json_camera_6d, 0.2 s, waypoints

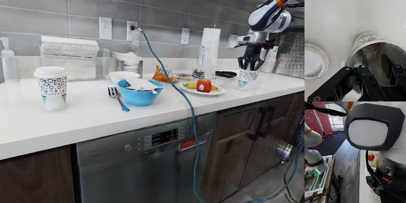R 530 -152 990, -8 93 35, 59 33 -74, 29. Camera 247, 9 -93 -35
{"arm": {"position": [0.530, -0.152, 0.990], "rotation": [0.804, -0.145, 0.576, 0.588, 0.333, -0.737], "gripper": 0.029}}

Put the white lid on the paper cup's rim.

{"arm": {"position": [0.532, -0.183, 0.979], "rotation": [0.877, -0.097, 0.471, 0.473, 0.350, -0.808], "gripper": 0.029}}
